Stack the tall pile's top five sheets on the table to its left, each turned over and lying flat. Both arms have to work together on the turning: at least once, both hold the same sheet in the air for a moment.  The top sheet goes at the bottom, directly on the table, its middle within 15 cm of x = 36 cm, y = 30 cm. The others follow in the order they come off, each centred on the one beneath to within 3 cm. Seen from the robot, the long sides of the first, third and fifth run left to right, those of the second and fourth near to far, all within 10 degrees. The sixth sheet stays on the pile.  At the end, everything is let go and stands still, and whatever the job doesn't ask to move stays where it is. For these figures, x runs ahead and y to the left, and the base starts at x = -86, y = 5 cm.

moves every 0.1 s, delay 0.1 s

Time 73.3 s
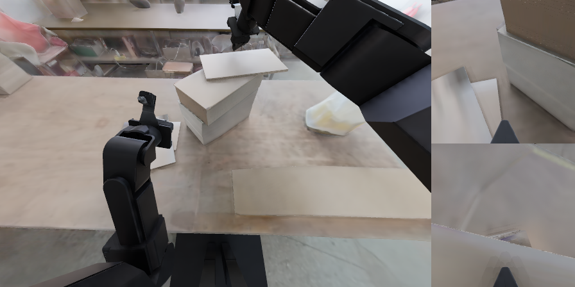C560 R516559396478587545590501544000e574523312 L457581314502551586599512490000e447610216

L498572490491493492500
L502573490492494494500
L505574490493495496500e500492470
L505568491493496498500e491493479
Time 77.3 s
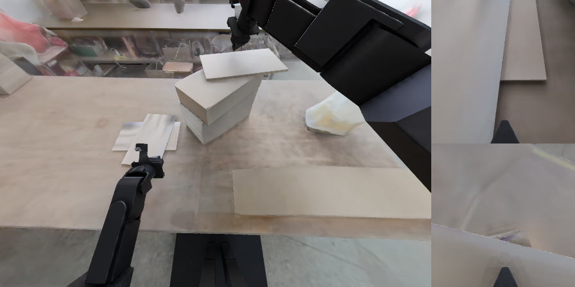C560 R516559396478587545590501544000e574523312 L439620302500561580600499501000e428599187

L501498500
hold
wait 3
L498501496500502500500
L495501493500504500500
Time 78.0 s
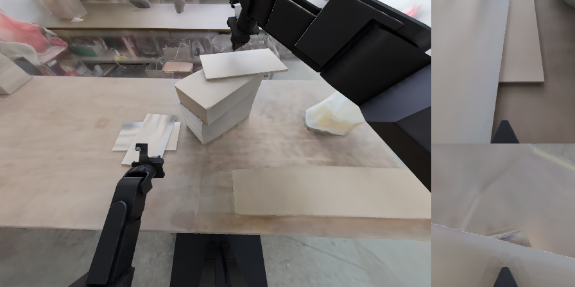C560 R516559396478587545590501544000e574523312 L439619302500560580600500501000e427598186

L487505484499510500500
L476509475498513502500
L469519470497513504500
L472526472497513503500
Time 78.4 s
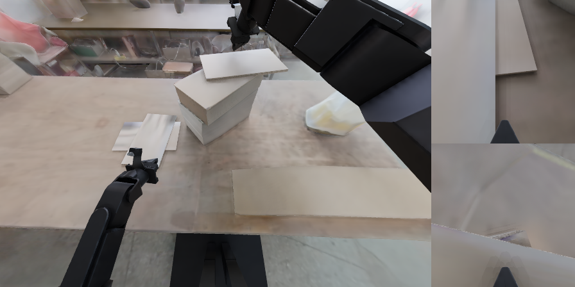C560 R516559396478587545590501544000e574523312 L436619296516556581598499482000e416591182

L478533479495507503500
L483533488495502502500
L493526495497500500500
L494523496497499500500
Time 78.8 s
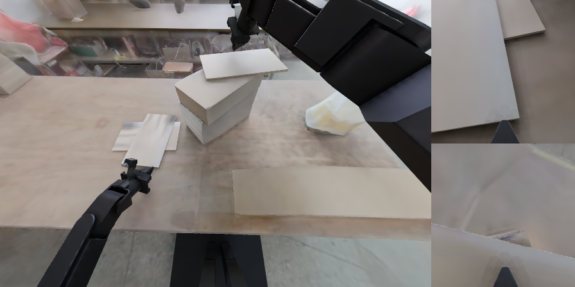C560 R516559396478587545590501544000e574523312 L431627292520558579597500475000e409585179

L497516497
L498512498
L498508501
L498508502
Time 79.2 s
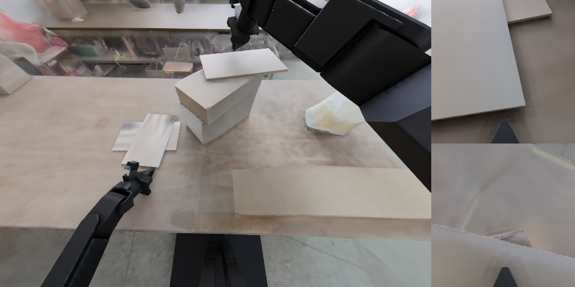C560 R516559396478587545590501544000e574523312 L431631291520559579597500475000e409585179

L497508507
L497508511
L496508514
L496508513
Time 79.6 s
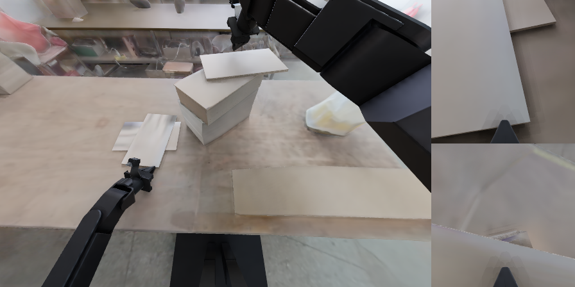C560 R516559396478587545590501544000e574523312 L431630294520558579597500475000e409587181

L500500500500500500500 B500500500
L500500500500500500500
L500505492
L499504496
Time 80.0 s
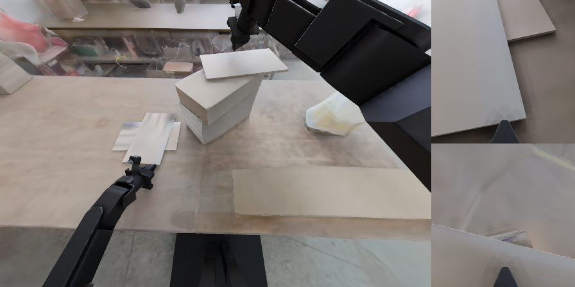C560 R516559396478587545590501544000e574523312 L431630296520558579597500475000e409588183

L499503497
L499503497
L499495495499500500540
L499487494499500500540
L501463493501500500540
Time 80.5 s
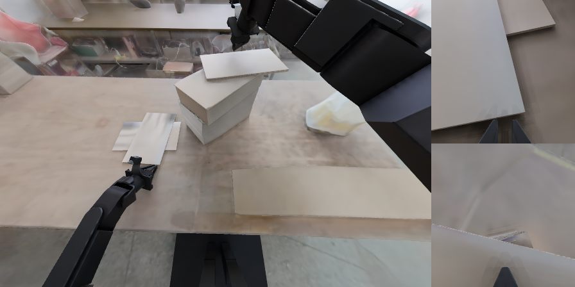C560 R516559396478587545590501544000e574523312 L432630295520560578597500475020e409587182

L501443493502500501540
L507426496506504504533
L512421499509507507518
L522421503513510511505
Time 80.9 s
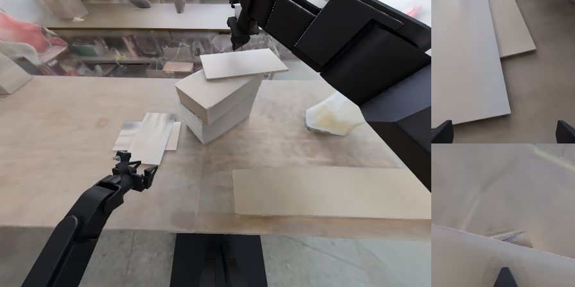C560 R516559396478587545590501544000e574523312 L433611292520560578596502474073e407583179

L530424503515513515500
L540430506518514518500
L548431511521516519500
L558440511520516518500
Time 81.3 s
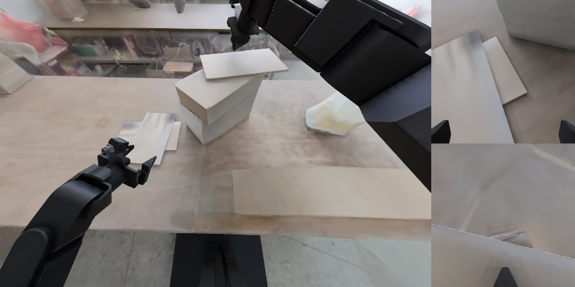C560 R516559396478587545590501544000e574523312 L447583293520549585586534461076e404586189

L560446512520514519500
L568454513519513516500
L569458515520512517500
L571466516517512515500
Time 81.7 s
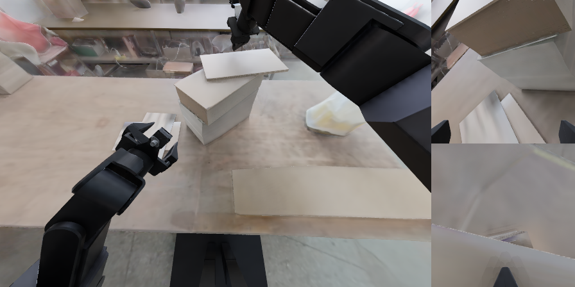C560 R516559396478587545590501544000e574523312 L467569299519535592565565461076e412598212

L570471518516511516500
L569479522515509516500
L570487526513508516500
L569494529511506516500
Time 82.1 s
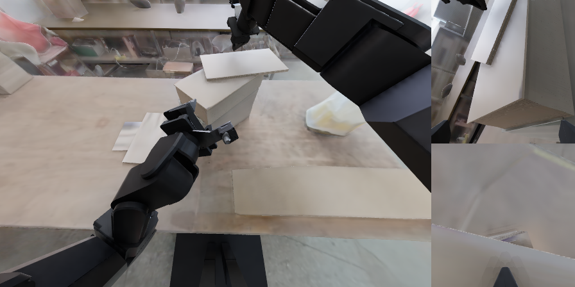C560 R516559396478587545590501544000e574523312 L493557306523518596542587474076e432605241

L568496533511505516500
L567501537509504517500e530479560
L564504541509503517500e526474558
L559506547509502516500
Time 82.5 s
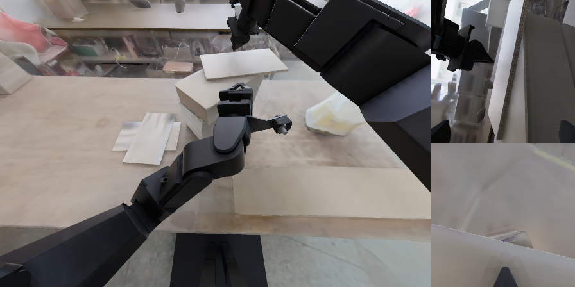C560 R516559396478587545590501544000e574523312 L519554319526507596521597487076e447600263

L556510549507501514500
L547513556506499512500
L542514561504499510500
L525517565501498508500e511467535
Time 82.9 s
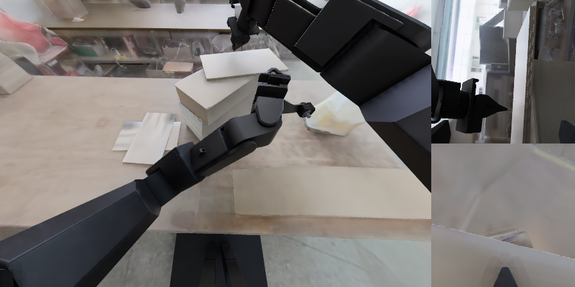C560 R516559396478587545590501544000e574523312 L540556338528500596506600498076e457590280

L514517564500498505500e505468532
L503513549500498504500
L497514534499497504500
L498506516
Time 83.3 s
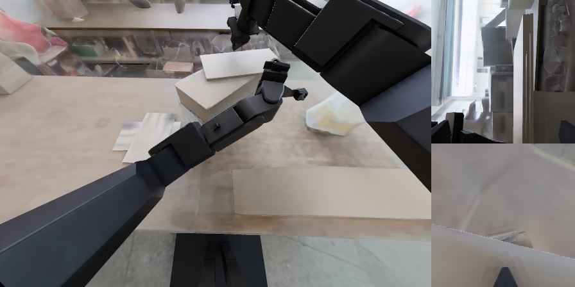C560 R516559396478587545590501544000e574523312 L546560357527499596502600501076e460581290

L499501509
L499496505
L499495504
L498496504
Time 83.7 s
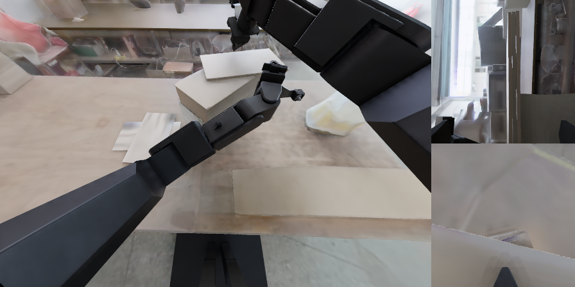C560 R516559396478587545590501544000e574523312 L546562359527500596501600500076e461580290

L498496504
L498497504
L499499503
hold
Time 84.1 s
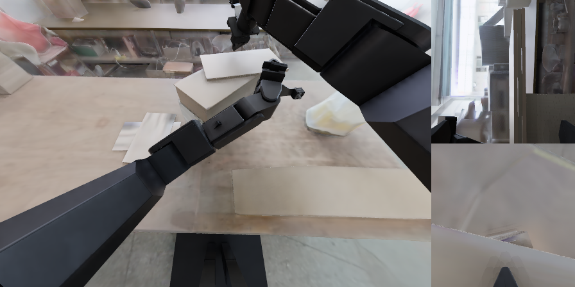C560 R516559396478587545590501544000e574523312 L546561360526500596500600500076e460580291

hold
hold
hold
L501498501500501500474
L501496503500501500474
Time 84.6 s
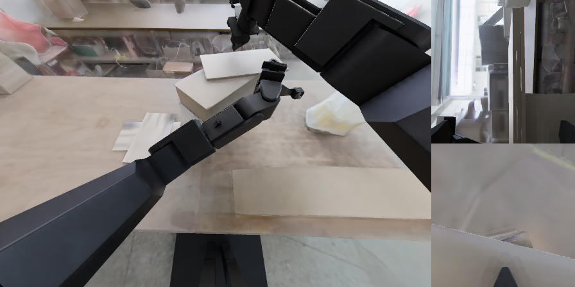C560 R516559396478587545590501544000e574523312 L546561360527500596500600500069e460579291

L500496503500500501487
L501498502
Le496492506
Le496493506
